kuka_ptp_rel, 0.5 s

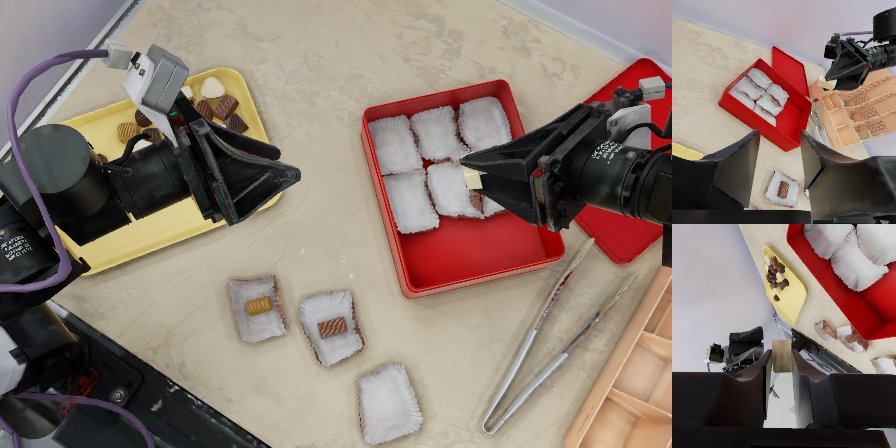R joints 19 121 116 -55 -46 52, 399 -13 215, 8 79 -61, -31 -57 -76, 21. L joints -15 49 26 16 14 -34, 302 163 214, 87 -48 -13, -32 -75 58, 47. Camera 153 -2 751, 22 14 -96, 53 -85 0

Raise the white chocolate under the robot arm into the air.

R: PTP_REL {A1 -1.42, A2 6.59, A3 14.14, A4 -7.52, A5 9.30, A6 -10.33}
R: GRIP(13.7)
L: PTP_REL {A1 9.82, A2 0.44, A3 6.26, A4 -17.30, A5 1.67, A6 8.78}
